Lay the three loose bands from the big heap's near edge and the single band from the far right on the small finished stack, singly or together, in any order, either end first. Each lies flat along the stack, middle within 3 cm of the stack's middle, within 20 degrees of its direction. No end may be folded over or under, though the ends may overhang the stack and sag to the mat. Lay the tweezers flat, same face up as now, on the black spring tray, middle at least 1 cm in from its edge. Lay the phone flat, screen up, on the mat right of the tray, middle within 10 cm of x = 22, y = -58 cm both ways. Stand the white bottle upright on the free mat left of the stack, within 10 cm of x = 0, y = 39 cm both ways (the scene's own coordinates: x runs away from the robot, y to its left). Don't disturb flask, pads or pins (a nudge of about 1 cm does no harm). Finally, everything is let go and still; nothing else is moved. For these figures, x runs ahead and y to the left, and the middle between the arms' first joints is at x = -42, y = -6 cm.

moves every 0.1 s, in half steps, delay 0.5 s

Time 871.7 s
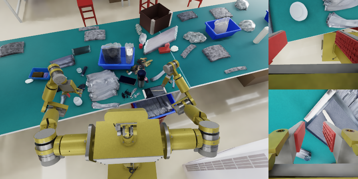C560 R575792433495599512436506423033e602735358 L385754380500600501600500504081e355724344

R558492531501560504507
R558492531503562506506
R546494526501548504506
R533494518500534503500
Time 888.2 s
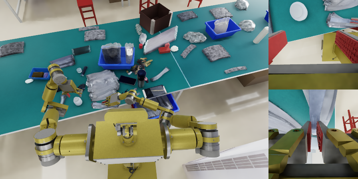C560 R430797386423564506492500400009e563747341 L385754380500600501600500504081e355724344

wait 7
R500500494
R501500489
R499502493
hold
hold
hold
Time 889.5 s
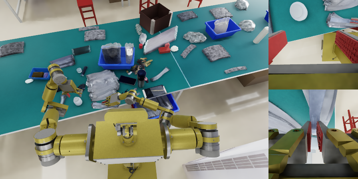C560 R429797385423564506492500400009e563747341 L385754380500600501600500504081e355724344

hold
R500498500501500501515
R500498500501500501515
R500500500500500500512
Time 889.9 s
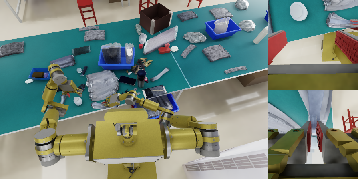C560 R429797384423564506492500400009e563747341 L385754380500600501600500504081e355724344

hold
hold
hold
hold
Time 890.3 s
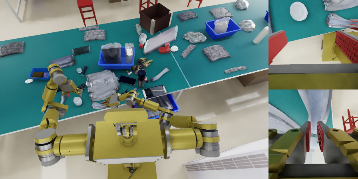C560 R429797384423563506492500400020e563748340 L385754380500600501600500504081e355724344

hold
hold
R503480500
R507460499
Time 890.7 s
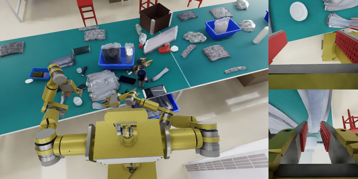C560 R429797384423563506492500400022e563748340 L385754380500600501600500504081e355724344

R518436511
R527418521500504500500
R550442552499528499508
R569476581499548496508
R575494586499548496512
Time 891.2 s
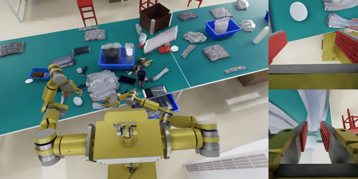C560 R430793384423563506492500400022e564748341 L385754380500600501600500504081e355724344

R578504588499548496507
R577508590499548496510
R577508590499548496507
R575506586497548497511
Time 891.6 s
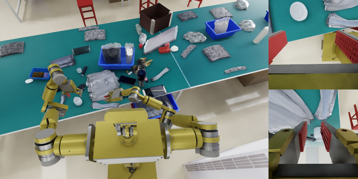C560 R441781395427565521472499404028e567748342 L385754380500600501600500504081e355724344

R577506587497548497508e497490511
R569518578499542496516e503486521
R561526566499536496513
R551530553500528497525
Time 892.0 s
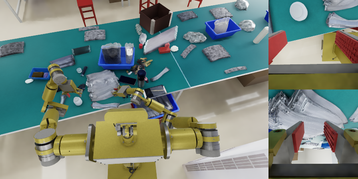C560 R458782415441567545439500421039e569752338 L385754380500600501600500504081e355724344

R543538542500520500519
R533534530500516500522e516496515
R525528521499512499512e515492519
R514512512500504497507
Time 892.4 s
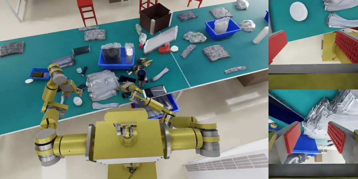C560 R474786431461570560416500445055e568751339 L385754380500600501600500504081e355724344

R503502503
hold
hold
hold
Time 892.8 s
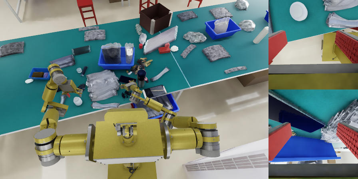C560 R481793439469570564410500457080e569751340 L385754380500600501600500504081e355724344

R489504502491520519486
R476508506483540540486
R470510506480542543472
R471512504480542543485e492484515
R474510507481544542476
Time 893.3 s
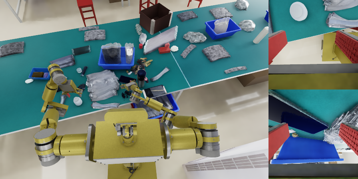C560 R481794439470570565410501457081e568751340 L385754380500600501600500504081e355724344

R473508509481542542486
R473510509481542542475
R474510507481542542487
R476510509481542542479
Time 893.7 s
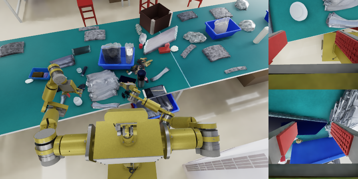C560 R475795440468569565407465491048e563750338 L385754380500600501600500504081e355724344

R476510509481542542490
R483516511489526524489
R491522511497508508500
R499516517
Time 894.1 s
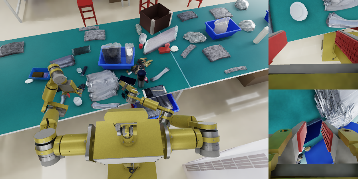C560 R470798442467568566427438528016e562745343 L385754380500600501600500504081e355724344

R500500500500500500505
R500500500500500500505
R482512481497498503505
R495500488500500500505
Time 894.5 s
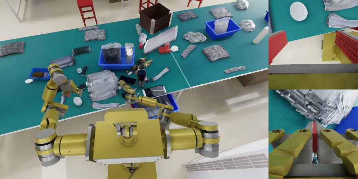C560 R466799445467566567448428545000e561740347 L385754380500600501600500504081e355724344

R499500499500500500505
R500500500500500500505
R500500500500500500505
R511500498499504499500
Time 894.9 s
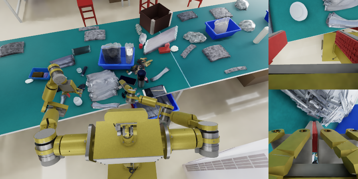C560 R466801445467567567448428546000e561739348 L385754380500600501600500504081e355724344

R523500498499508499500
R515508502
R504514504e497506494
R502510509
R505506512
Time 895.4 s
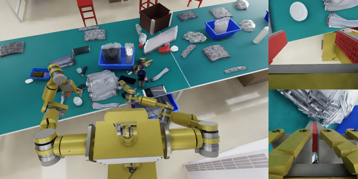C560 R467800445468567567448428547000e561740347 L385754380500600501600500504081e355724344

R503500519504500502500
R502500523508500503500
R500502524508498503500
R498502524508494503500
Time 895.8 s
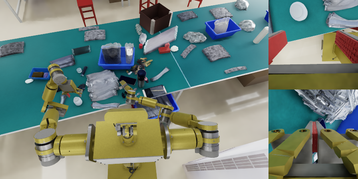C560 R469803445470567568449429548000e561740347 L385754380500600501600500504081e355724344

R500500500500500500505
R500500500500500500505
R497502506506496503505
R503502494501500499505
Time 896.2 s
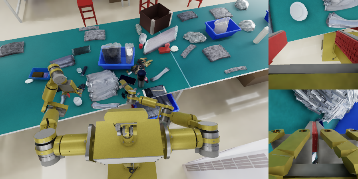C560 R470802449469564570450426546000e561740347 L385754380500600501600500504081e355724344

R503502497500500500505e501502499
R500500500500500500505
R500500500500500500505
R500502500500500500505
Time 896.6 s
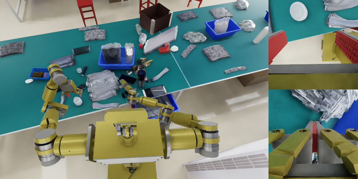C560 R469802450467562571451424543000e562741347 L385754380500600501600500504081e355724344

R501502501500500500505
R500500500500500500505
R500500500500500500505
R500500500500500500505
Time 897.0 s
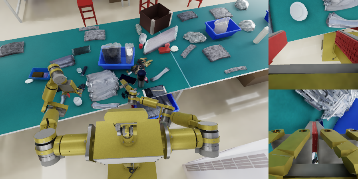C560 R469802450467562571451425543000e563741347 L385754380500600501600500504081e355724344

R501502499495508507500
R501504499489516515500
R501504499488518516500
R501502499494510508500
R501500501498504504500
R503502503498506507500
R503502503498506507500
R504504502497506506500
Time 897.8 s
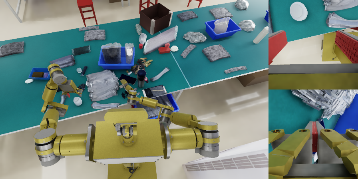C560 R469802449469563571462423552000e562742346 L385754380500600501600500504081e355724344

R503504500497504506500
R501500501
R504500504
R504500504
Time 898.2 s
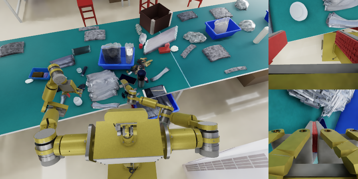C560 R470802450469563571467423554000e562742346 L385754380500600501600500504081e355724344

R504500504
R503500506
hold
hold
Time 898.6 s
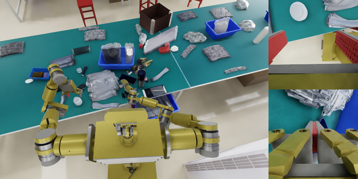C560 R470803450468563571470422556000e562742346 L385754380500600501600500504081e355724344

hold
hold
hold
R500498503
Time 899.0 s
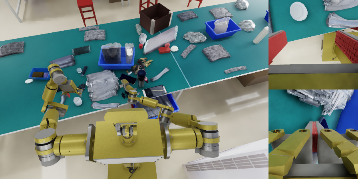C560 R470803450468563571470422556000e562742346 L385754380500600501600500504081e355724344

R500496506
R501496507
R502496509
R503478503
R503458497
R534468490500514497500e498518480
R563486483499528493500e491524473
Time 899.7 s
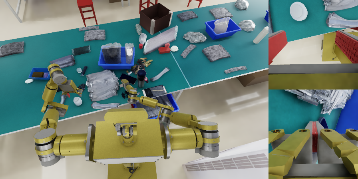C560 R470803451468563571471423556000e562741346 L385754380500600501600500504081e355724344

R570496476496530493500
R579500477498532491500
R579502479498532491500
R577500481498530491500
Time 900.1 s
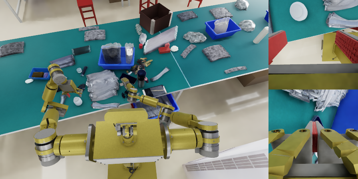C560 R475796452473563573472422557000e563742346 L385754380500600501600500504081e355724344

R559498484497524494500
R539500489499516496500
R519498497500508497500
hold
